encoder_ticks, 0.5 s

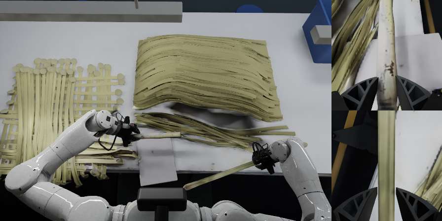R joints 12 11 -32 -100 -3 -20 74, 252 -465 111, -6 16 -99, 94 33 -1, 28. L joints 23 -23 -10 -109 -33 29 -55, 365 135 168, 2 -54 -84, -100 -4 0, 31. Camera 56 -13 1200, 40 1 -92, 1 -100 -1
2184,2176,1686,907,2014,1820,2892,28,2314,1791,1938,811,1667,2382,1423,31

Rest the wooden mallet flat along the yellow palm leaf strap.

2229,2172,1766,668,2073,2072,3003,0,2314,1791,1938,811,1667,2382,1423,0
